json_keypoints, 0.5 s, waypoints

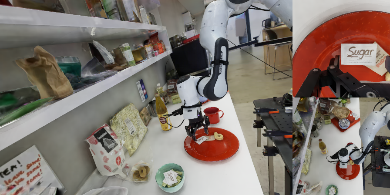R 487 74 29, -4 -1 -100, -71 -71 3, 75. Camera 346 746 537, 48 -83 -29, -87 -40 -31
{"arm": {"points": [491.9, 75.8, 148.6, 521.2, 108.0, 27.0, 453.8, 40.6, 30.3]}}

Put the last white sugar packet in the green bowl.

{"arm": {"points": [494.0, 78.7, 130.0, 524.3, 107.8, 7.9, 455.7, 41.9, 12.3]}}
